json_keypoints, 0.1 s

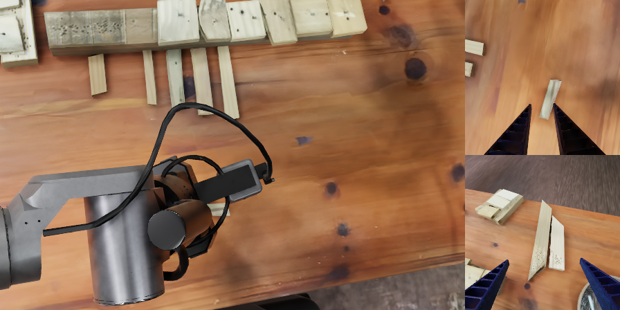R 533 -321 189, 76 21 -61, 27 -96 1, 103. L 230 65 36, 11 -42 -90, -97 -23 -1, 33. Camera 186 162 844, 12 -18 -98, -15 -97 16
{"right": {"points": [440.8, -345.9, 261.8, 515.8, -261.3, 188.2, 549.2, -380.0, 189.2]}, "left": {"points": [216.9, 114.8, 144.0, 203.6, 58.5, 35.5, 255.5, 70.6, 36.0]}}

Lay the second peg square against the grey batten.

{"left": {"points": [219.8, 113.6, 142.4, 201.2, 59.6, 33.5, 254.9, 67.0, 34.0]}}
